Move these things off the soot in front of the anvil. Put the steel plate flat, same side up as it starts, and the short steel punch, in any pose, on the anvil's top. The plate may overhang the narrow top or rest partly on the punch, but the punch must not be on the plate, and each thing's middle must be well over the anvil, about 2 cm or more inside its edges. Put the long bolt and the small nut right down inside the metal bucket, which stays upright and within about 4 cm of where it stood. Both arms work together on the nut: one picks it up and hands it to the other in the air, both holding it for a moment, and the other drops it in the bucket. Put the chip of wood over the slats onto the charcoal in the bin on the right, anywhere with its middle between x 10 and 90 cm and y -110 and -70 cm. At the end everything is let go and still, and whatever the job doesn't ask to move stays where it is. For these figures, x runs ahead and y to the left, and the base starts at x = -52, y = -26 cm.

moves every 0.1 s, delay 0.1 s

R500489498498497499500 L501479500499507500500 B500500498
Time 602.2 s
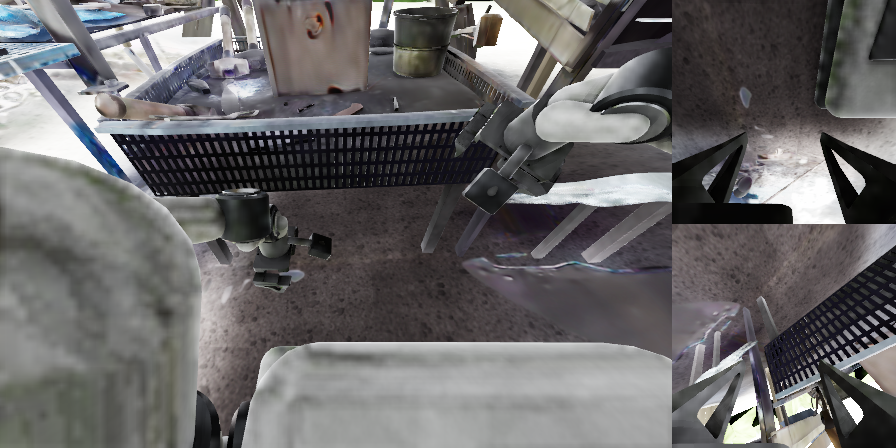C547 R558560331501583556422466553089e618547242 L467618317499600501498501400089e412528262

R499478495496494497500 L502459499497515499500
R499471495495492497500 L501446500497519499494
R497472495495492497500 L499446501497518499494
R497472494495492497494 L500446500497517499493e507465477
R497473494495492496494 L501447498497517499500e508468478
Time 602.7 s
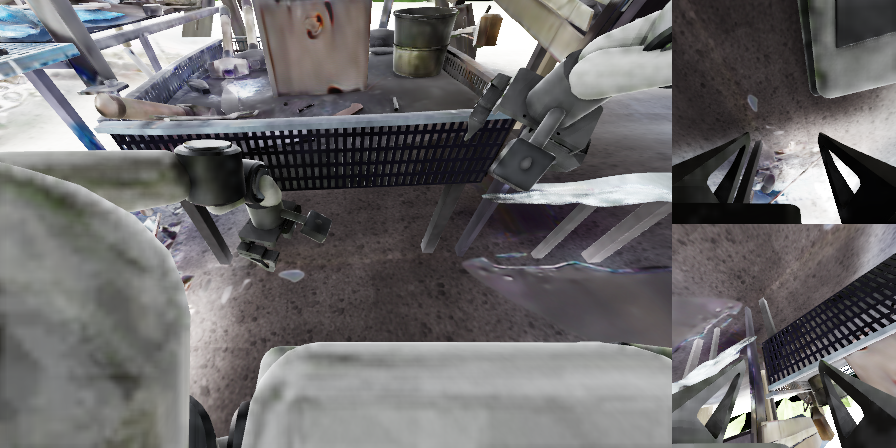C547 R558548329498587549416472546086e618542246 L469595317501600496468497405082e413516255

R498473495496492496495 L499447501497517500495
R498473495495491496500e499474510 L500447500497518499500
R498473494495492496500e501464506 L499448500497517499494
R497466493498492496500 L499449499496517499500
R496459491500491496495 L500449499496517499495
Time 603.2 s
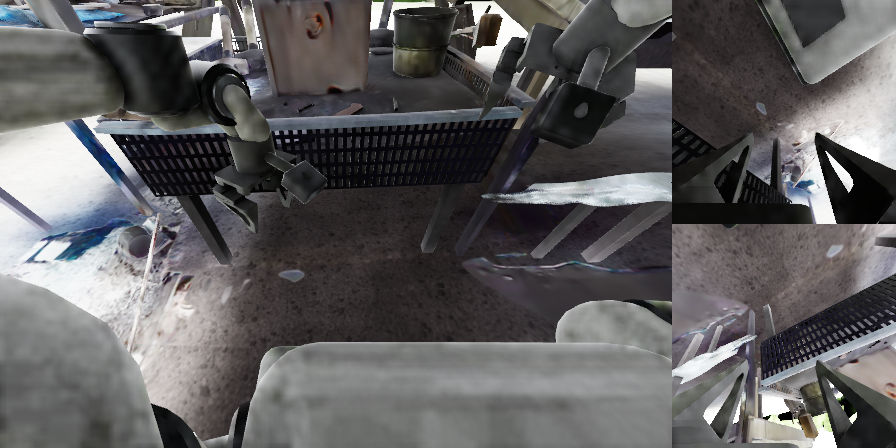C547 R558537327497592538409481538082e617529250 L469569317500600490440492420072e416506248

R497460491499491496495 L501450499497518498500e507487500
R496460490499490495495 L502450499497518497500e515480500
R497458491500491495500 L503448500497518498500
R498462492498492496500 L504445500498519498500
R500470493496493496500 L505438501499521498500e601431492
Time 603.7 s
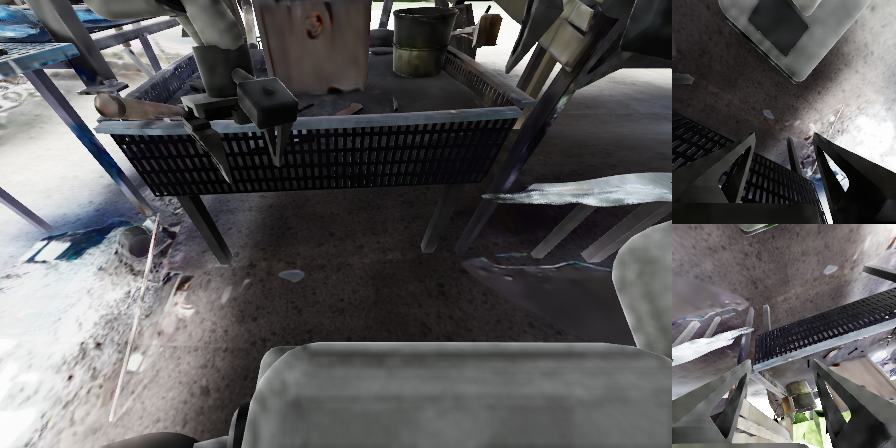C547 R556520323495594533404487524075e614509248 L468549316504598481420492441070e427495247

R501473494496494495495 L505432502502521499495e615427498
R500482496498496496495 L499437507505516502495e590438500
R500479496497496497500e490458492 L497426512513516503500e574444497
R501484498498497498500e495461493 L501442509508512503500e541458501
R500475496499496497500 L508458502505512501500
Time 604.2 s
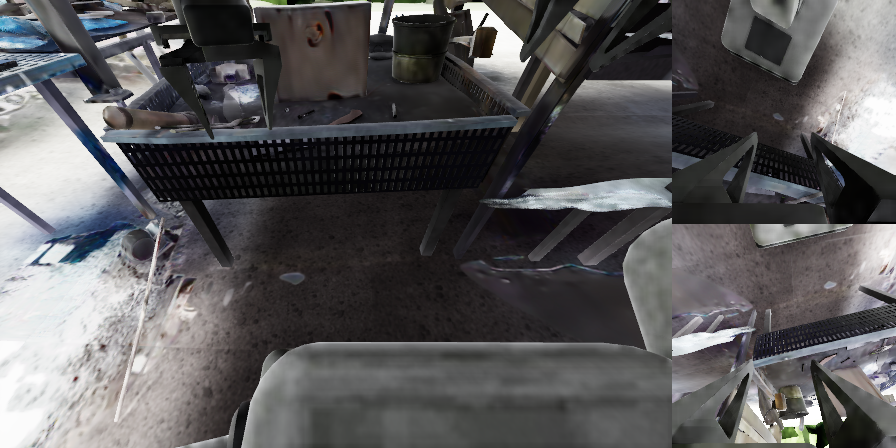C547 R558518326497596526402493517069e610497250 L471530322503599485408497462065e455478252

R498480496499496498500 L502479498498508500500
R500488499e501469496 L499485499494505500500
R500484498497497499500e493459494 L500477499498508499500
R499482497498497499500 L500478500498507500500
R499484498 L499482501495504500500
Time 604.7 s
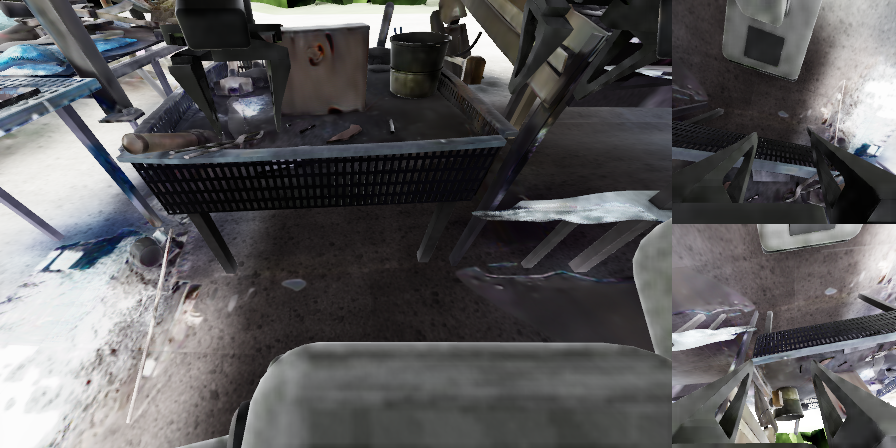C547 R560521323498597524401495512069e611492246 L474531320502599483404497474065e460475253

R500484497498496499495e495461496 L500475500499508499500
R499484497498496499495e492456494 L500478499498508499500
R501485500 L499482501495504500500
R500482497498497498500 L501475500498508499500
R499483497498497500500e496463499 L500477499498508499500
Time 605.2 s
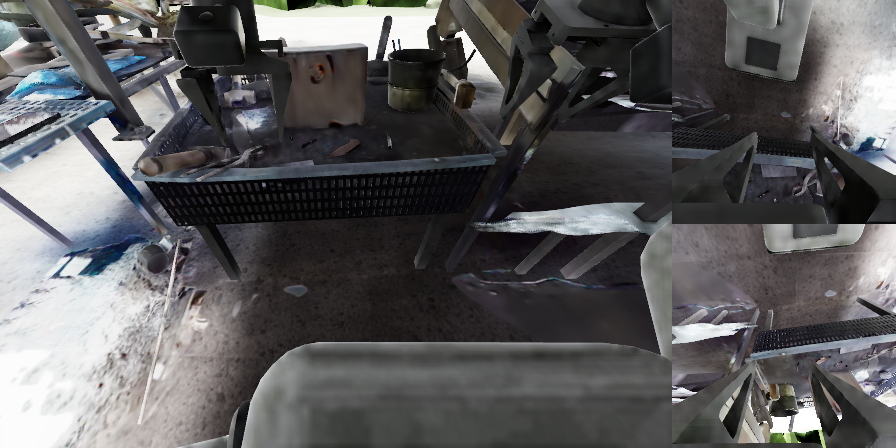C547 R559525324499598521400498508064e609485247 L473530322501598479401498485065e459471259

R500488499e497465497 L499482501496504500500
R502483497498497497500 L501475500499508499495
R500482497498497498500 L500478499498507499495
R500487499 L498483501497503500500
R501485497497497499500 L501475500500507500500
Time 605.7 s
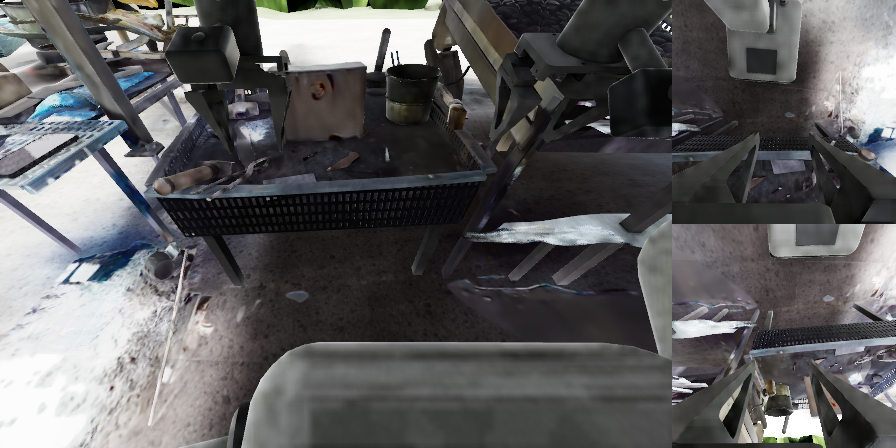C547 R558538323500598520400499505064e608492247 L473540322501597477400499494060e458479263

R499485497498497499500 L501479499499508499500
R500489499e504473503 L500483500496505498500
R500495499e503481501 L495496499494501500500
R500494499 L498498498496501500500
R500497500 L500498499
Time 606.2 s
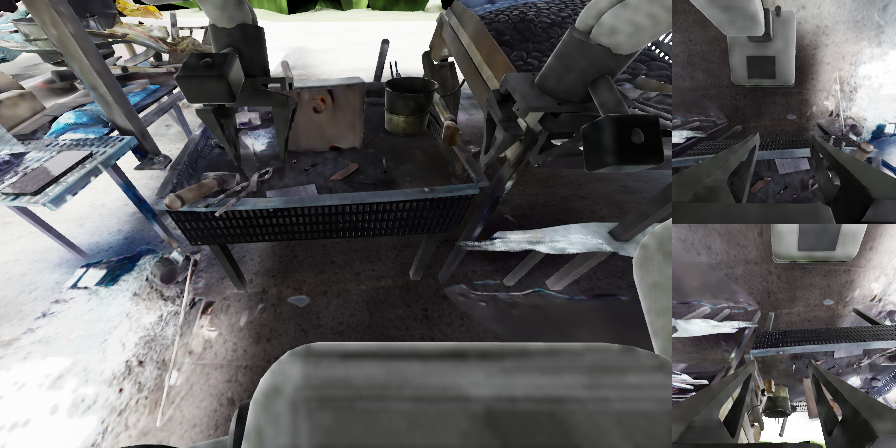C547 R560545322501598518400500502064e611495248 L475544322500597475400500500060e457482266

hold
hold
hold
hold
hold
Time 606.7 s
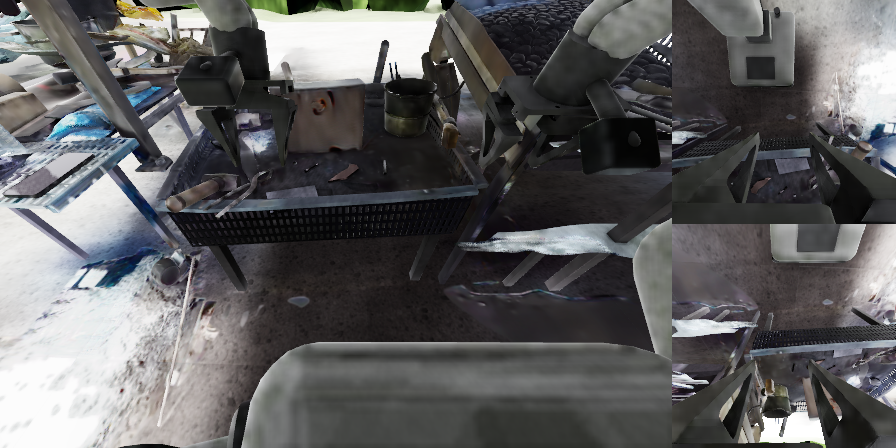C547 R557546321500598518400500501064e610496248 L472546320500597474400500500060e455482264

R500499500500500501500e501500500
R500496500500500502500e501501500
R500492501500501504500e502502499
R500487502500501506500e503503498
R500482503500501509500e505505497
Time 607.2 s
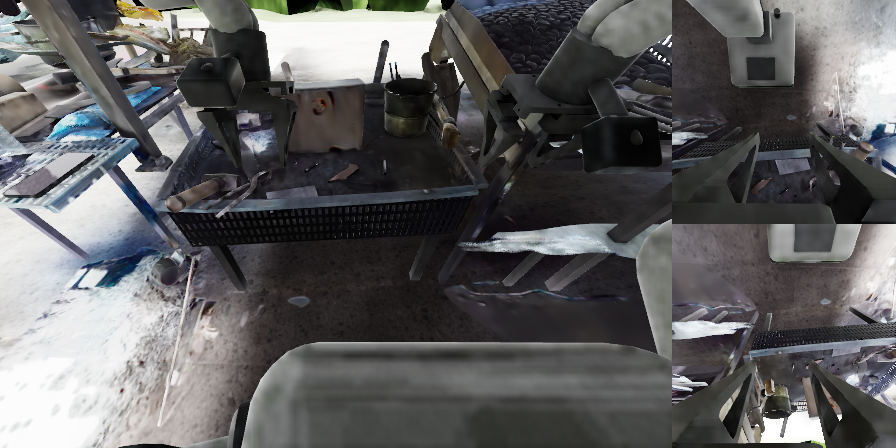C547 R557545321496598517400495502064e611497247 L472546320500596474400500500060e455482264

R499479502500502511500e506506497
R499477502500502512500e506507497
R498475502500500513500e506508498
R499474502500500515500e507509499
R498475501499500516500e507511500
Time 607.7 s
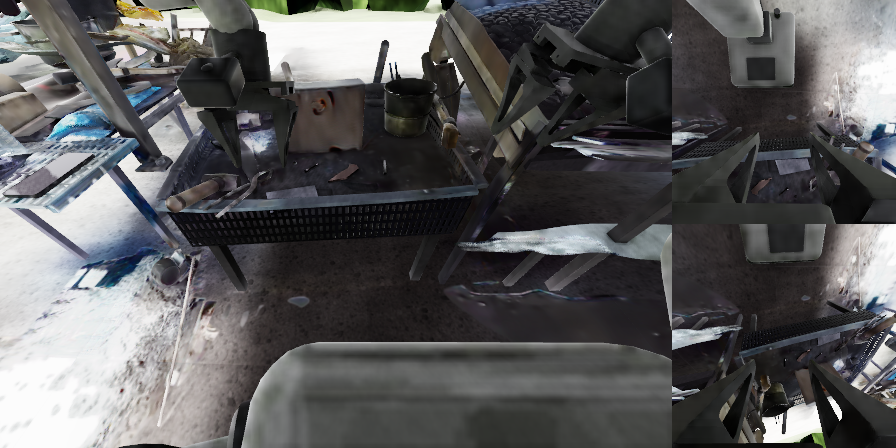C547 R557536323474595516404473506064e614501247 L472546320500596474400500500060e455483264

R496474501500498516500e506511503
R493473500499496516500e504510506
R492477500498495515500e503509509
R490479499498494515500e502508510
R489484499496493515500e500506512
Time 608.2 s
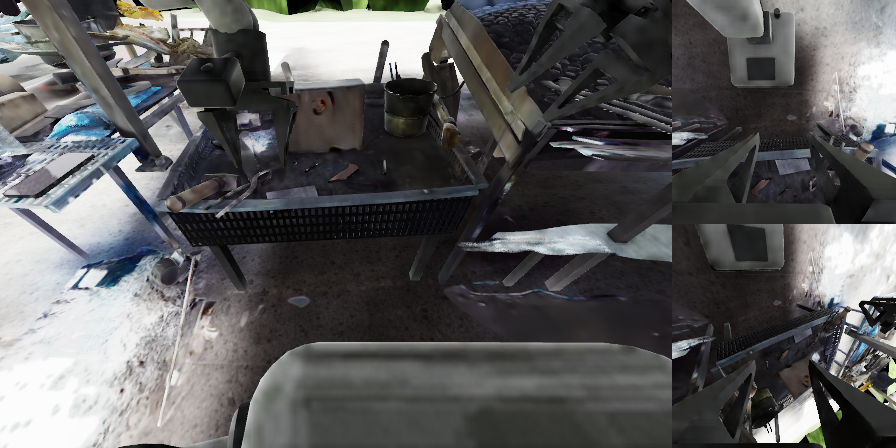C547 R554526323448585510415448504064e615506250 L472546320500596474400500500060e455483264

R487489499495492513500e498505514
R483491498495491511500e495503517
R479490496496490510500e493499517
R480498497494491507500e490497518
R479503496494490504500e488495519
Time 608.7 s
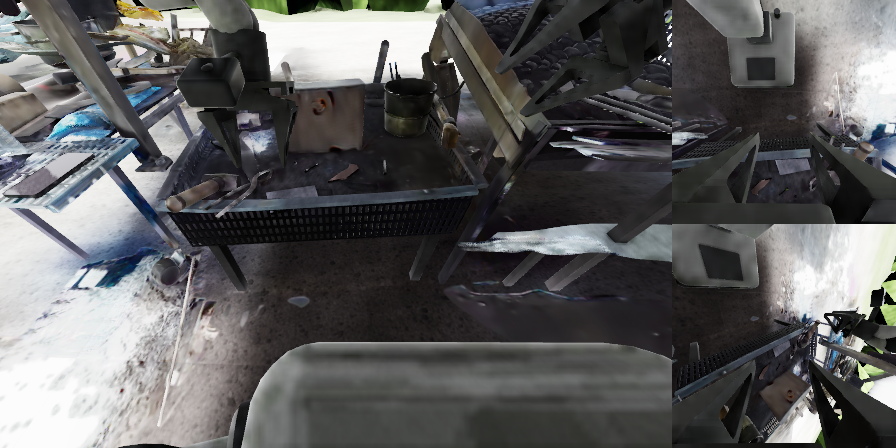C547 R546525322433573491426432502064e613507257 L472546320500596474400500500060e455483264

R478505495494489501500e485491519
R478509494494490499500e482488518
R480512494495491496500e480486516
R483514493495492493500e479484514
R487517494495493491500e477482512
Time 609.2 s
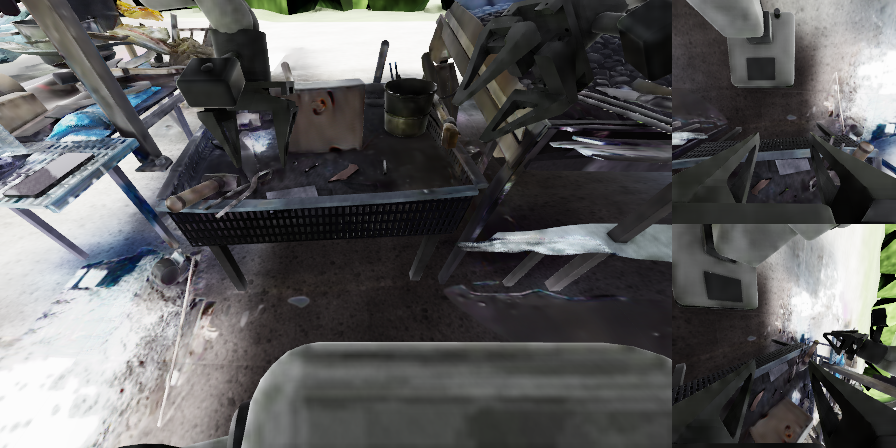C547 R537534319438573471424436500064e604503265 L472546320500596474400500500060e455483264

R492518495497494489500e475481510
R498518496498495487500e474480507
R503516497499496485500e474480504
R508515499500497484500e474480502
R513512500502498484500e474480500
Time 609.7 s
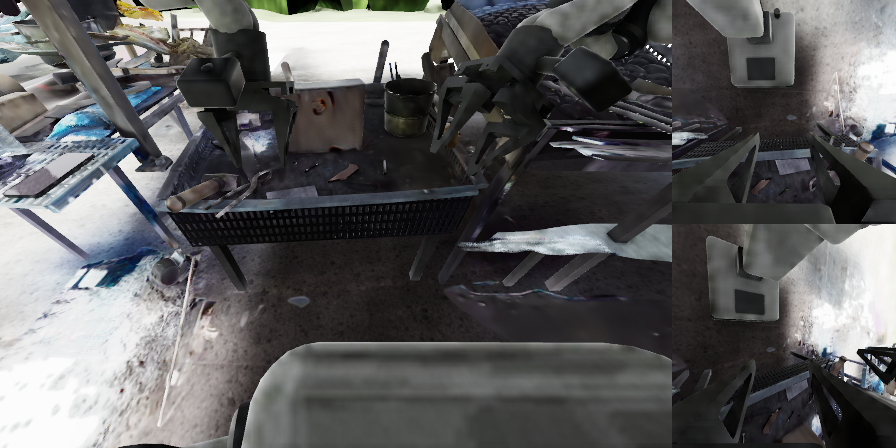C547 R537545316459583462411455499064e593494268 L472546320500596474400500500060e455483264

R517509502503499484500e475481498
R519504503503499484500e476483496
R520501504504500484500e477484496
R521498505504500485500e479485494
R521495505505501486500e481487494
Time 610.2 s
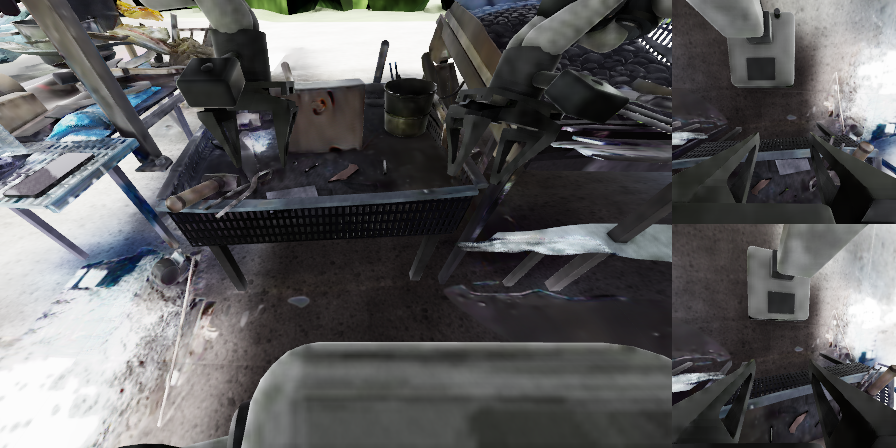C547 R548550317483592465402482499064e582487267 L472546320500596474400500500060e455483264

R520493505505501488500e483489494
R518492504504500490500e486490494
R514492504504500492500e488493496
R510493503503500493500e492494496
R507494502502500496500e495496497
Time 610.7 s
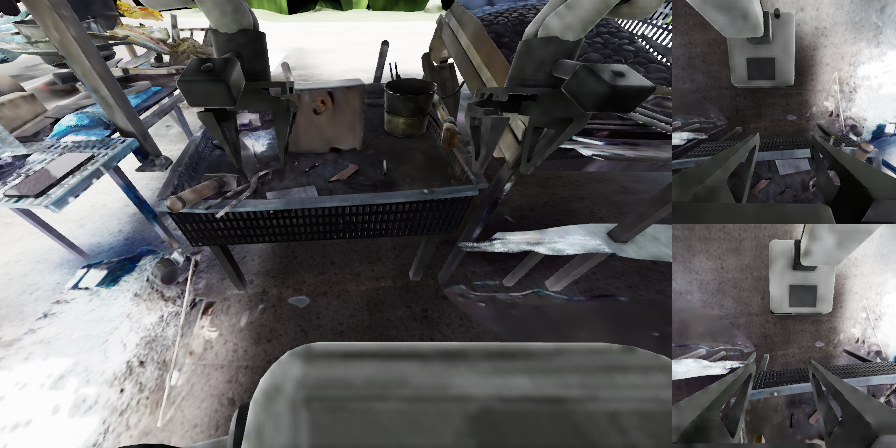C547 R556548319498596471400498500064e576483265 L472546320500596474400500500060e455483264

R503496501e498498499
R502497501
R501498501
R501498501
R501498501
R501498501
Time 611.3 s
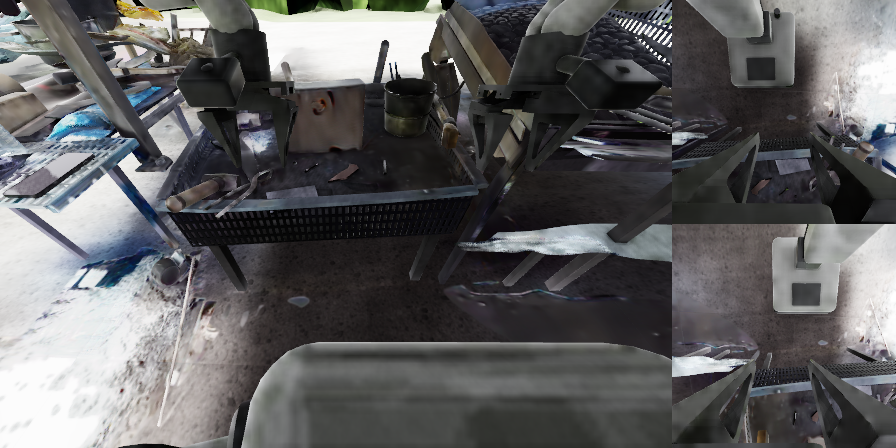C547 R557547319499596472400499500064e575483264 L472546320500596474400500500060e455483264

hold
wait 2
B505500501
B510501501
B515501501
B518502501
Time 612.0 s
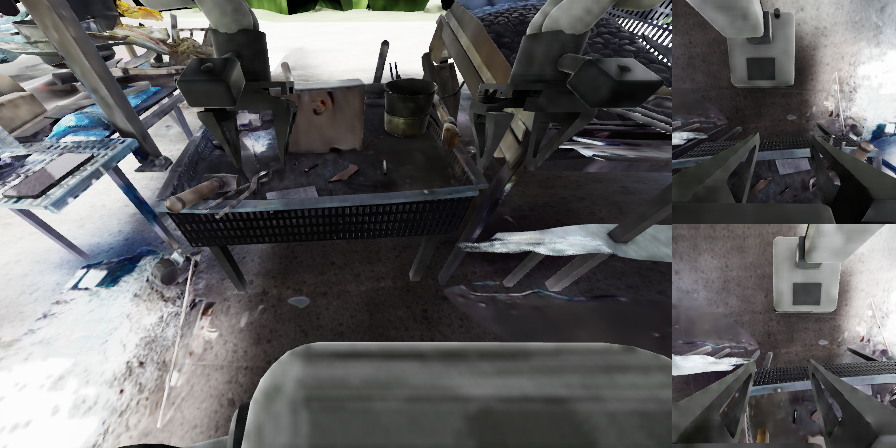C547 R557547320499596472400500500064e575483265 L472546321500596474400500500060e455483265

B519502501
B519502502
B519502502
B519502501
B518502501
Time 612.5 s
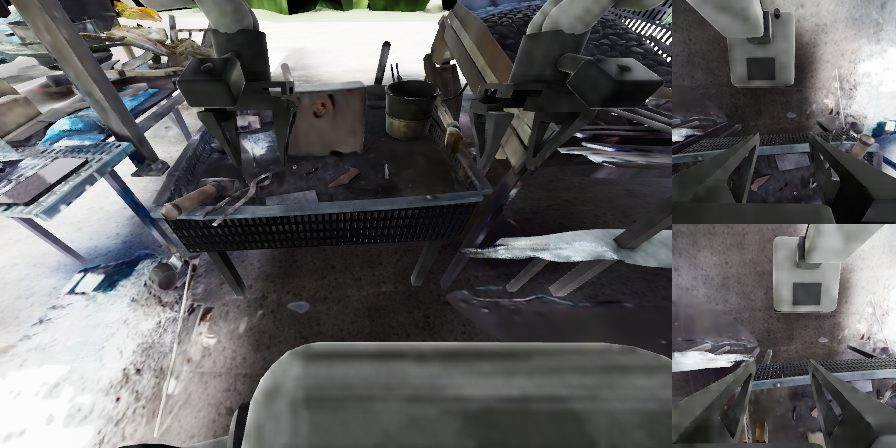C547 R560549320499596472400500501064e577485265 L475548321500596474400500501060e458484266

B518503502
B518503502
B519503502
B519502502
B519502502
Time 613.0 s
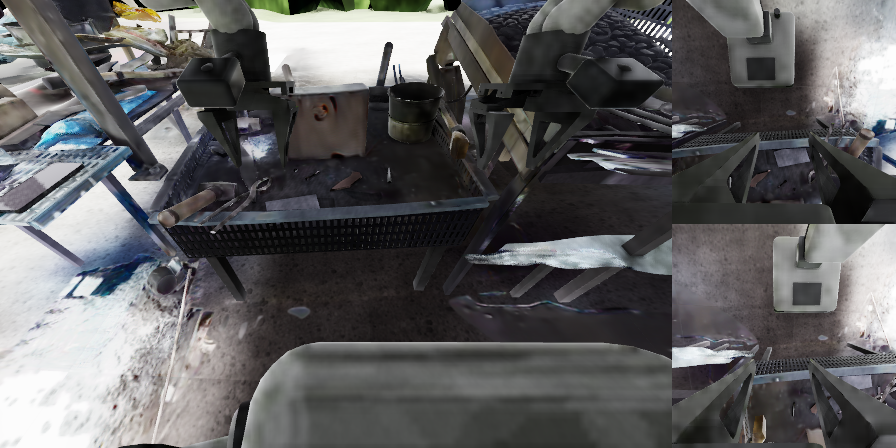C547 R557547320499596472400500501064e575483264 L473546321500596474400500501060e455482265

B519502501
B519502501
B519503502
B518503502
B518503502
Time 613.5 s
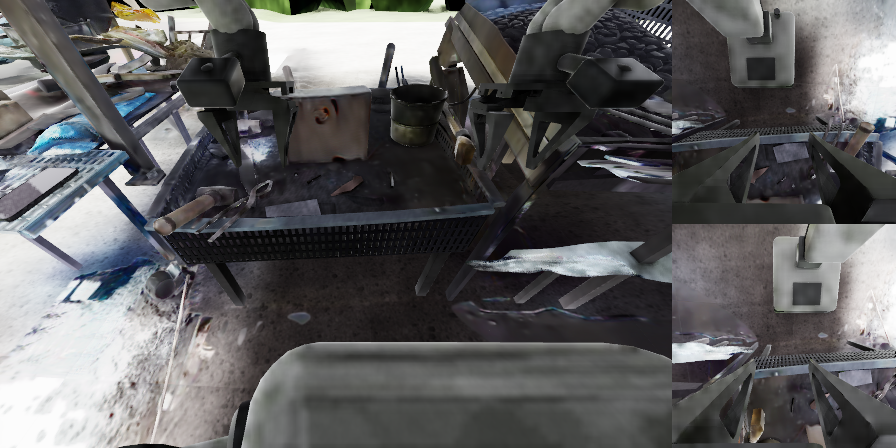C547 R557548321499596472400500501064e575484266 L473547323500596474400500501060e455483267

B518502502
B519502501
B519502501
B519502502
B519502502
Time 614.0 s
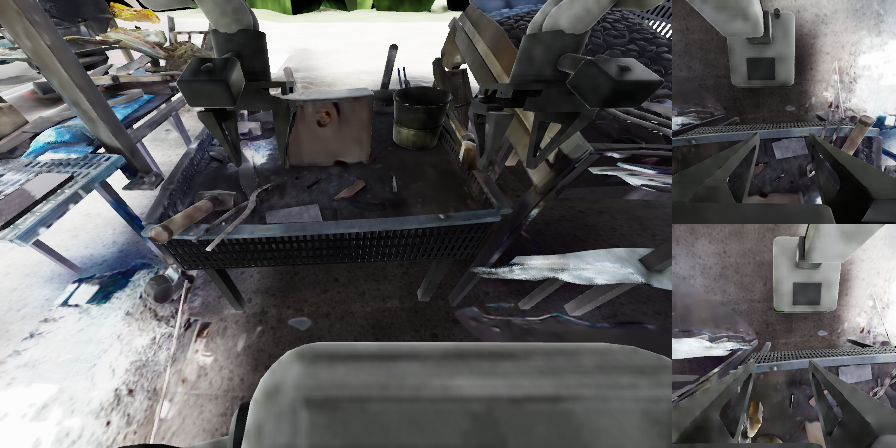C547 R558549318499596472400500503064e575485262 L474548321499596474400500503060e455484266

B519502502
B519502502
B519503502
B518503501
B518503501
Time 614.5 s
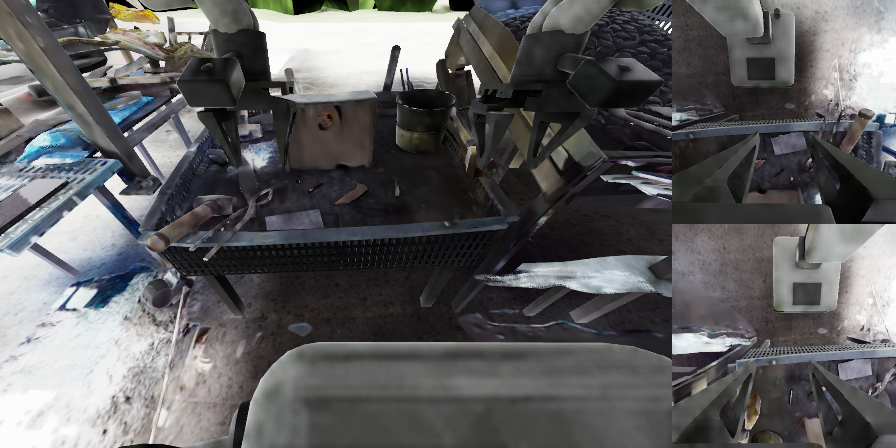C547 R561550319499596472400500502064e578486263 L476549320500596474400500502060e458486265

B518502502
B519502502
B519502502
B519502502
B519503501
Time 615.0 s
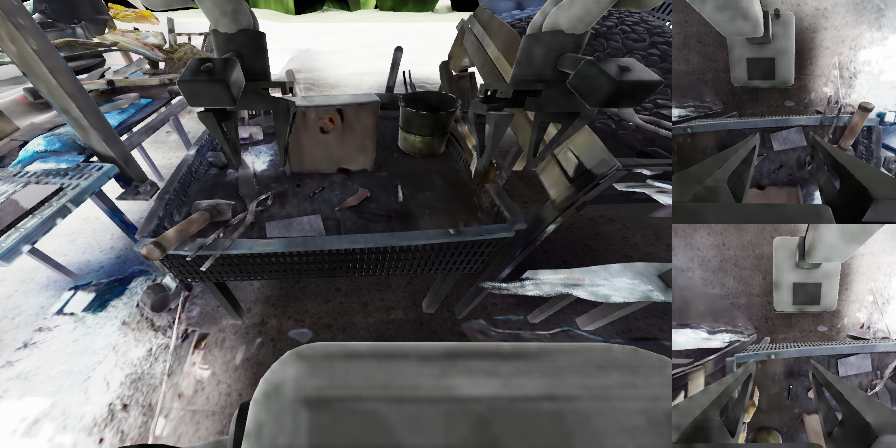C547 R555549319499596472400500501064e572484263 L470548320500596474400500501060e452484265

B519503501
B519503502
B519502502
B518502502
B518502502
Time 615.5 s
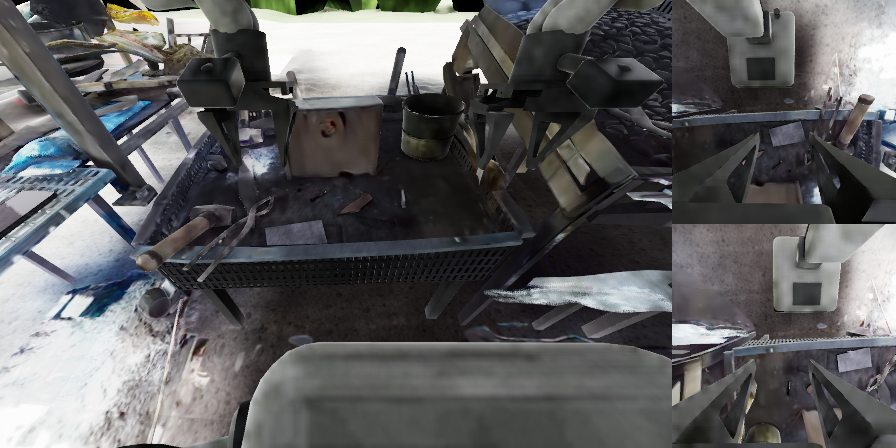C546 R560548323499596472400500501064e577484267 L475547323500596474400500501060e458484268

B518502502
B519502502
B519502501
B519503501
B519503502
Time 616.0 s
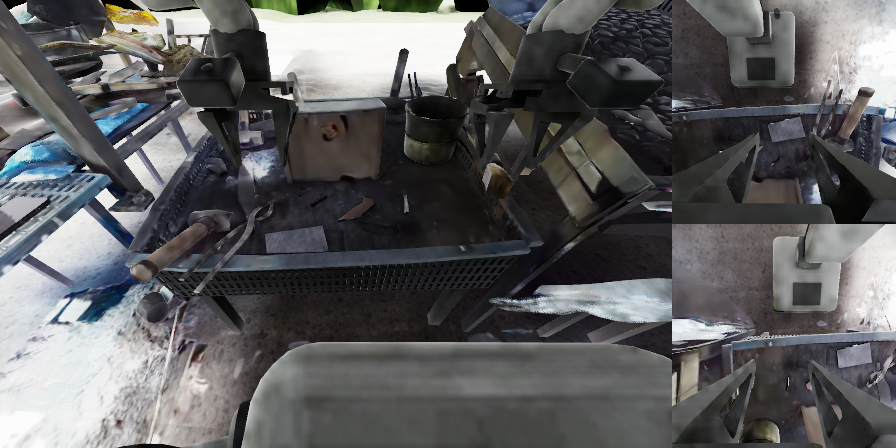C547 R559546322499596472400500501064e577482267 L475545324500596474400500501060e457482268

B519503502
B519502502
B519502502
B518502501
B518502501
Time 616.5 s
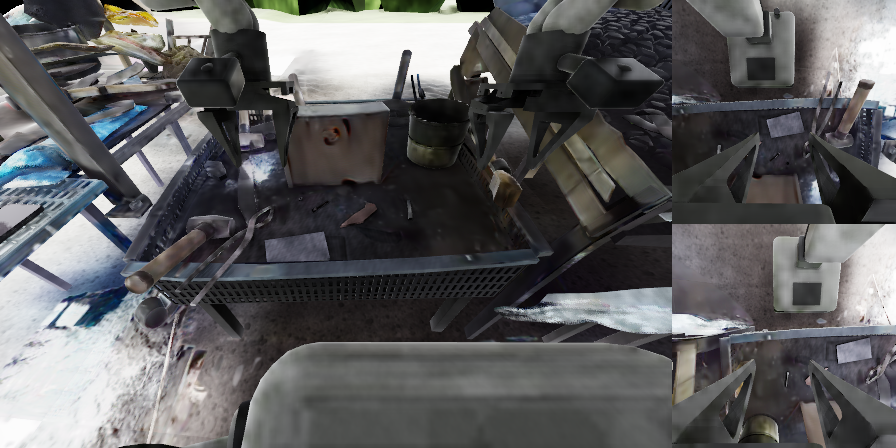C547 R559548321500596472400500499064e577483266 L474546321500596474400500499060e458483265

B518502502
B519502502
B519503502
B519503502
B519503502
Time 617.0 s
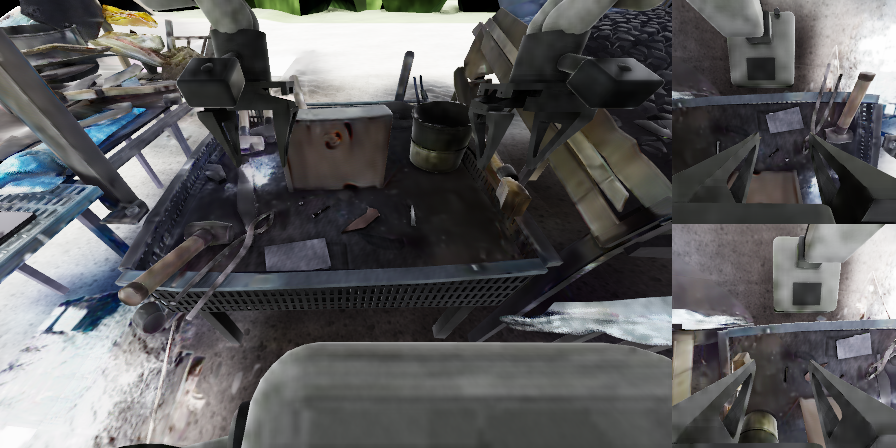C546 R558547323499596472400500502064e575483267 L473546324499596474400500502060e455482269

B519502501
B519502501
B519502502
B518502502
B518502502
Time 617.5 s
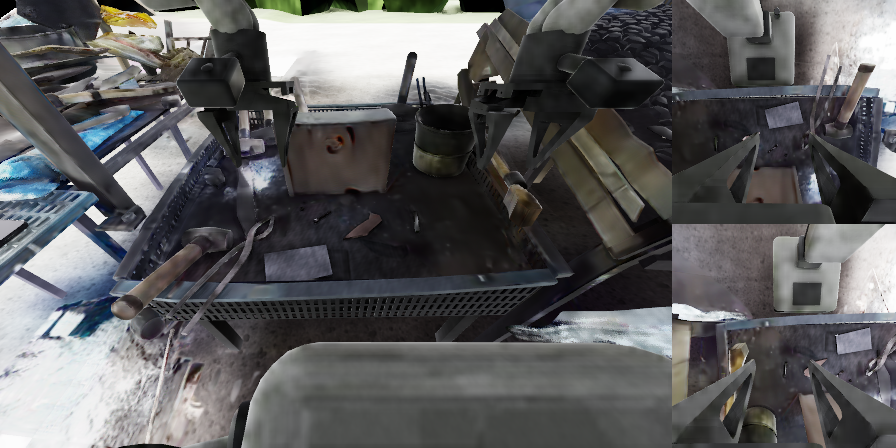C547 R558548321499596472400500502064e576484266 L474547323499596474400500502060e456484268

B518502501
B519503501
B519503502
B519503502
B519502502
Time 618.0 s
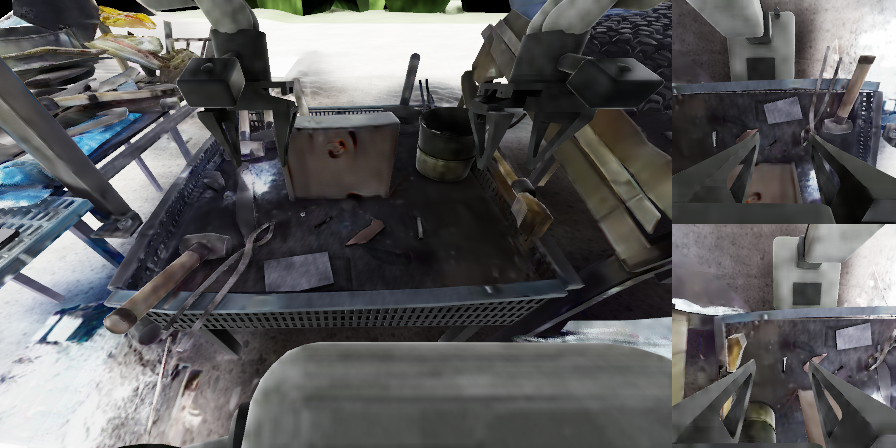C547 R560550321499596472400500502064e577486265 L476549322500596474400500502060e458485267

B519502502
B519502502
B519502501
B518502501
B518503502
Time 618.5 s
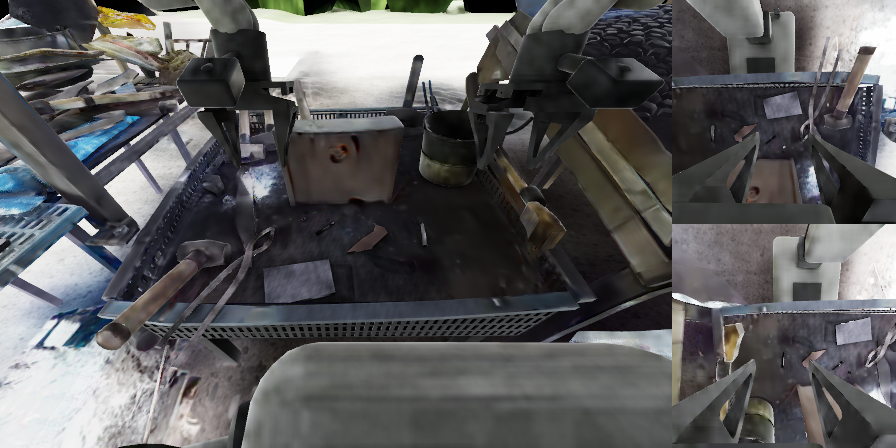C547 R559547321499596472400500502064e576483265 L475546323499596474400500502060e457483267

B518503502
B519503502
B519502501
B519502501
B519502502
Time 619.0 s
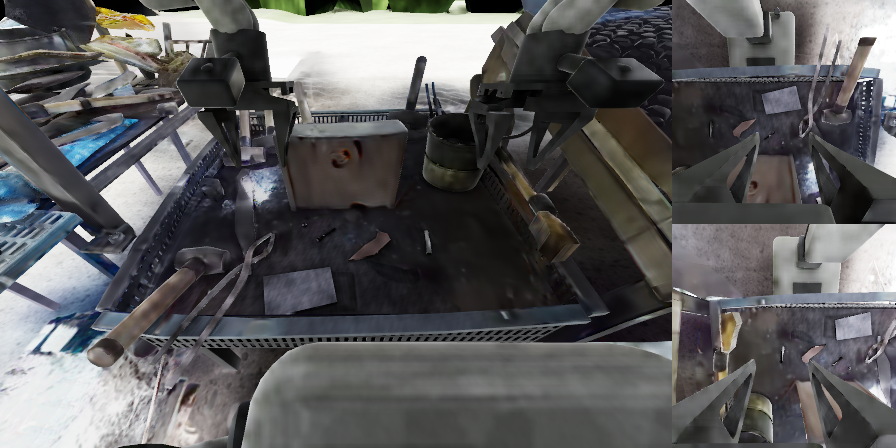C547 R559546321499596472400500502064e576481265 L474544322500596474400500502060e456481267

B519502502
B519502502
B519502502
B519503501
B519503501
